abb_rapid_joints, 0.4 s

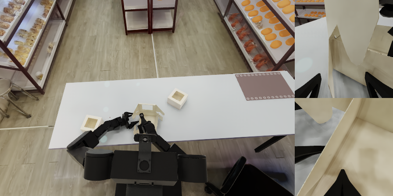R joints -16 3 49 -93 -15 -24 68, 389 52 16, 44 31 -84, 45 -89 -9, 0. L joints 27 -37 -53 74 34 -30 11, 450 108 38, 47 -85 -22, -87 -49 0, 72. Camera -176 -31 1240, 56 4 -83, 4 -100 -2
T_ROB_R: MoveAbsJ [-15.9,3.3,48.8,-93.4,-14.8,-23.9,67.9], vmax, fine, tool0;
T_ROB_R: g_MoveTo 0.0;
T_ROB_L: MoveAbsJ [26.7,-37.0,-53.4,74.4,34.4,-29.5,10.6], vmax, fine, tool0;
T_ROB_L: g_MoveTo 71.6;

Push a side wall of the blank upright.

T_ROB_L: MoveAbsJ [26.5,-37.5,-53.2,74.6,34.6,-29.4,11.5], vmax, fine, tool0;
T_ROB_L: g_MoveTo 62.1;
